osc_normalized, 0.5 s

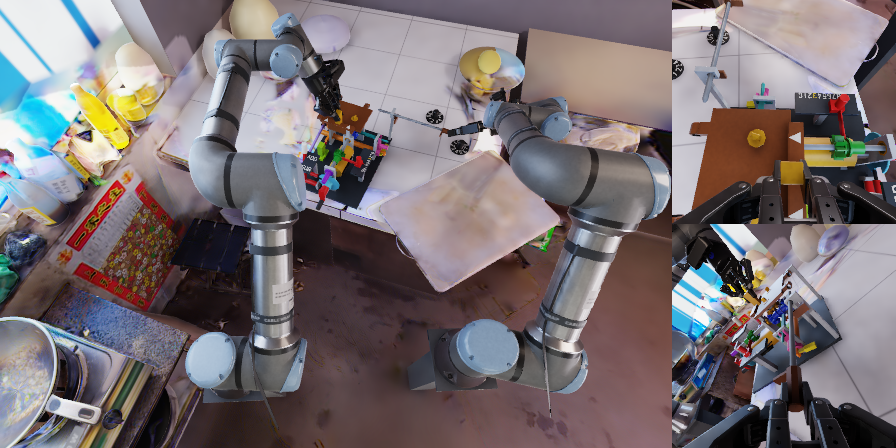R 678 -377 151, 7 94 -35, 63 -31 -71, 17. L 734 -7 195, -23 -44 -87, -89 46 0, 21. Camera -122 18 1068, 47 0 -89, -4 -100 -2

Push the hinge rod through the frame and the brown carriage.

[0.024, 0.048, -0.001, 0.000, 0.000, 0.000, 1.00, 0.001, 0.000, -0.006, 0.000, 0.000, 0.000, 1.00]
